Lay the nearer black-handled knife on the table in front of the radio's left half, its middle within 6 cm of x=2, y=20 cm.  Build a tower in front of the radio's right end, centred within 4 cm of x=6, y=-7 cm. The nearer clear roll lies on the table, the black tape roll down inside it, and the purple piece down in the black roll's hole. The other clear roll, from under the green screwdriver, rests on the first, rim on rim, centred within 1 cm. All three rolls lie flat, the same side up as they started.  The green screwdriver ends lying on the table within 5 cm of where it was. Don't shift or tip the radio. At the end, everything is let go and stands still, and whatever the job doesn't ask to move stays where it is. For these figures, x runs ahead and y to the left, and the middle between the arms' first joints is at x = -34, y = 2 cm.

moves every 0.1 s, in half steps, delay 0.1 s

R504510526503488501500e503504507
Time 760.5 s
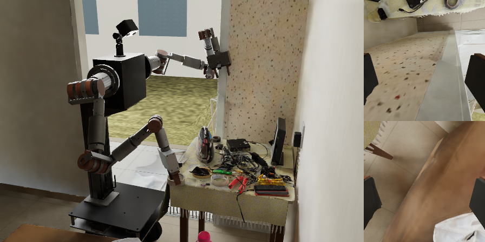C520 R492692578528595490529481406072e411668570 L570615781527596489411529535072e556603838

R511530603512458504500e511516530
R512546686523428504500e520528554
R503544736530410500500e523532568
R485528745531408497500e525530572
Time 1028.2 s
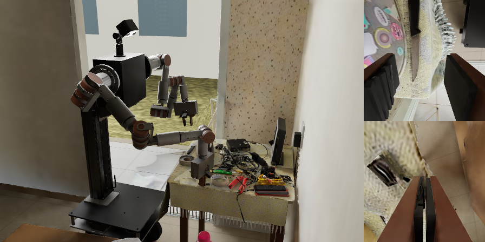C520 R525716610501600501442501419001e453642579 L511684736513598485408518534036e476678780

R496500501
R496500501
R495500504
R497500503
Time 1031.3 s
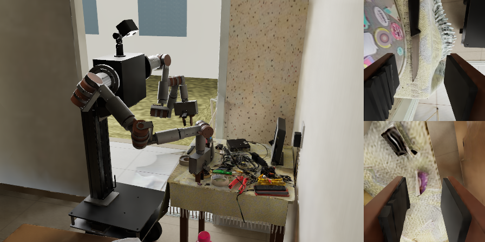C520 R522712613500600500446500416025e453641577 L511684736513598485408518534036e476678780

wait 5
R500504500
R500506500
R500506500500502500500
R500506500
R500506500
R500506500500502500500
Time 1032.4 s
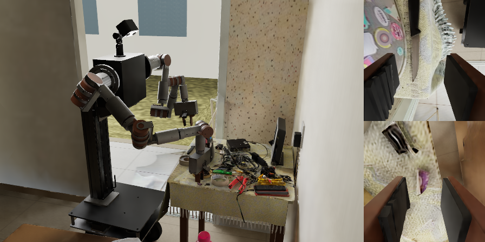C520 R521712613500600500447500415025e453641578 L511684736513598485408518534036e476678780

R500504500
R500504500
R500504500
R500504500500502500500
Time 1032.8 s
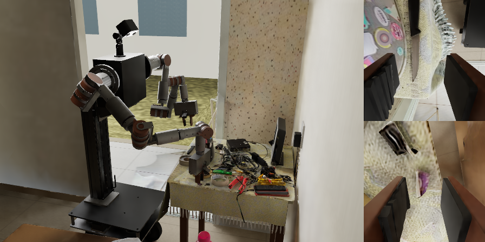C520 R521713613500600500447500415025e453641578 L511684736513598485408518534036e476678780

R501506502
R500506500
R500504500500502500500
R500504500
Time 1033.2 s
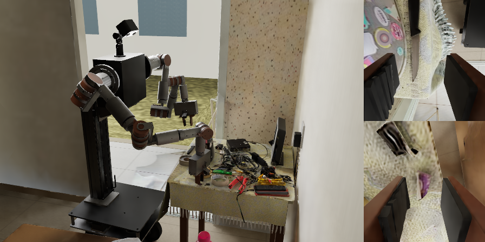C520 R521714613500600500446500416025e453642578 L511684736513598485408518534036e476678780

R500506500
R500504500
hold
hold
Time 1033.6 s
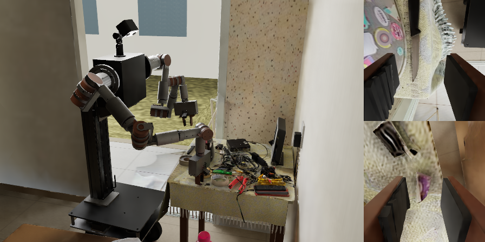C520 R521715613500600500445500416025e453642578 L511684736513598485408518534036e476678780

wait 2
R500502500
hold
R500504500
R500504500
R500504500
R500504500
hold
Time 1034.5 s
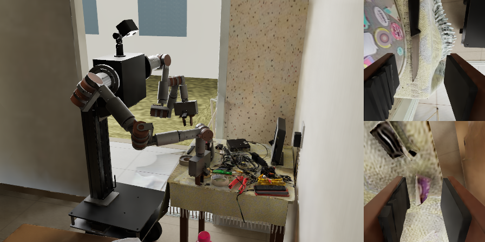C520 R522716613500600500445500417025e453642578 L511684736513598485408518534036e476678780

R500504500
R500504500
R500504500
hold
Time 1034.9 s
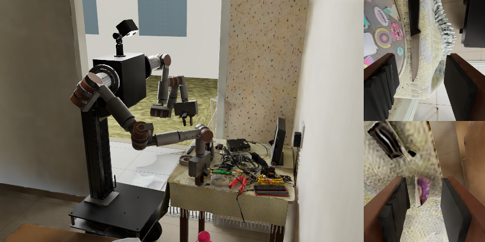C520 R522716613500600500445500417025e452642579 L511684736513598485408518534036e476678780

R500504500
R500504500
R500500500
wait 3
R500500500500500500482
R500500500500500500482
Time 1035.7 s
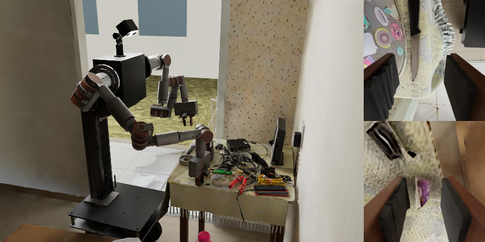C520 R522717613500600500445500417019e452643579 L511684736513598485408518534036e476678780

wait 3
R500500500500500500504
hold
R500492500
R498486501
R499482503
R500480504
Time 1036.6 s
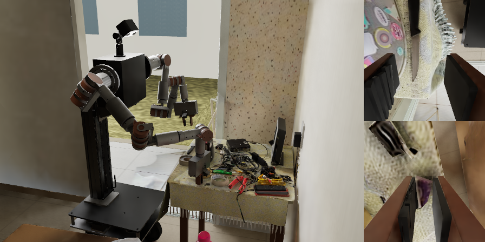C520 R521716614500600500445500416012e453642579 L511684736513598485408518534036e476678780

R501488502
R500496500
hold
hold
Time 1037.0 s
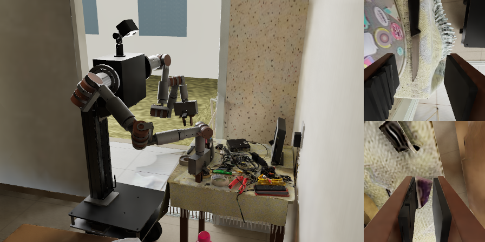C520 R521714614500600500445500416012e453642578 L511684736513598485408518534036e476678780

hold
R485468516
R467438532500498500500
R454434547
R443436558500496500500
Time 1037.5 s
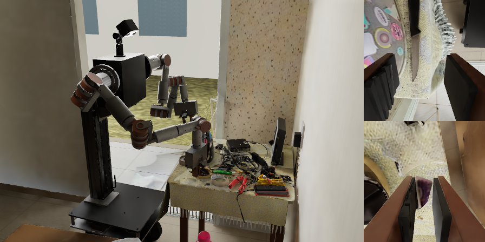C520 R516705619500600500445500416012e453640577 L511684736513598485408518534036e476678780

R468466533
R496494506
hold
hold
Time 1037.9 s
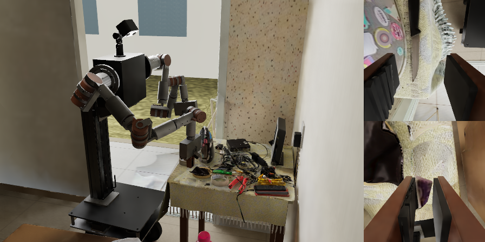C520 R510698626500600500447500415012e453640577 L511684736513598485408518534036e476678780

hold
R501506521500494500500e507504512
R504518578500482500500e525514550
R501528640503468501500e542522595
R493528680503460501500e549522625
R483522688500458500500e542516634
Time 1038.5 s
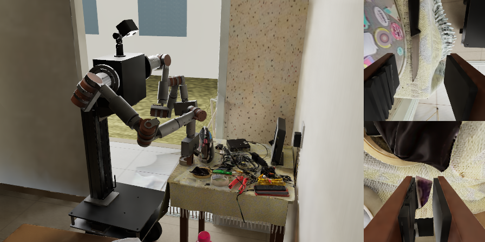C520 R510702641499600500458500409012e458642586 L511684736513598485408518534036e476678780

R479512662500462500500e530510619
R483504603501476497500e515504575
R492500541501492497500e504500528
R498500507
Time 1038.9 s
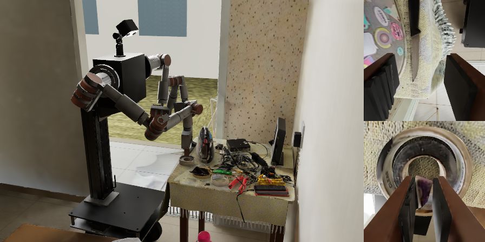C520 R507706674500600501484501401012e464645610 L511684736513598485408518534036e476678780

hold
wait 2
R502504499
R502508499
R500508500
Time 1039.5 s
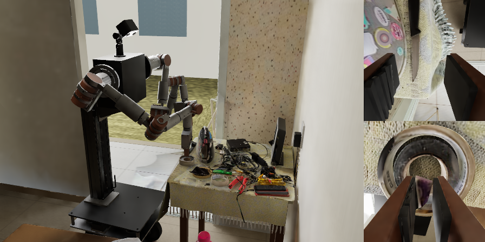C520 R507706674500600501484501401012e464645611 L511684736513598485408518534036e476678780

R500508500
R501506497
R499506498
R500506500
